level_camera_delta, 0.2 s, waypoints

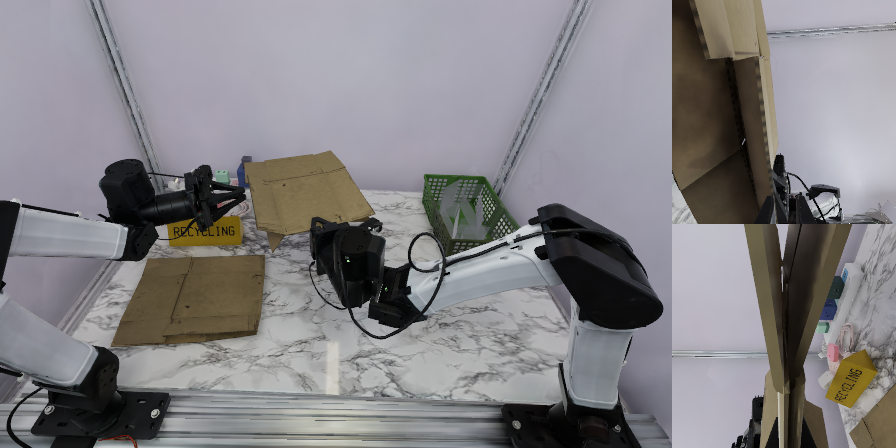R -17 407 485, -37 3 93, 5 100 -2, 6. L -175 377 530, 93 -4 38, -2 -100 -5, 11. Camera 640, 3 64 77, 100 -5 0

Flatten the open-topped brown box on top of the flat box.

R499495500500499504494 L482526499491496501499
